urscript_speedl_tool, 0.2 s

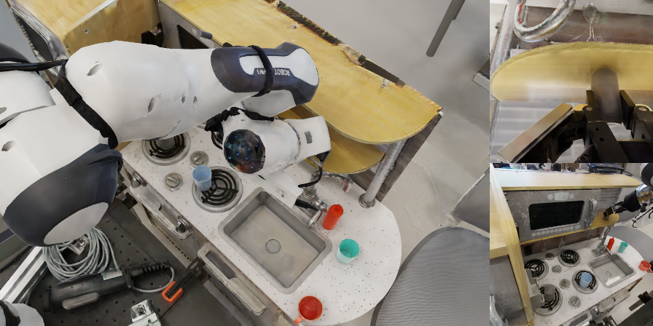R 142 870 537, 41 74 53, -79 0 61, 27. Camera 1149, 0 88 48, 100 0 0

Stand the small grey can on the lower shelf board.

speedl(in_tool([-0.002, 0.003, 0.000, 0.00, 0.00, 0.00]), a=5)
rq_move(111)
